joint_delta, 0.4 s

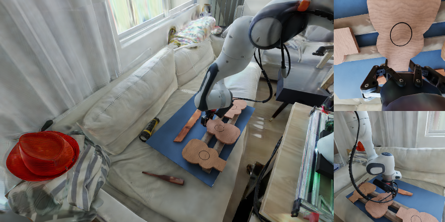R joints -3 71 -5 -102 38 171 -38, 520 -123 93, 0 0 -100, 9 100 0, 72. Camera 261 548 856, 49 -54 -68, -78 -62 -7

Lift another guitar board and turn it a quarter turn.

R500431502429484504465460
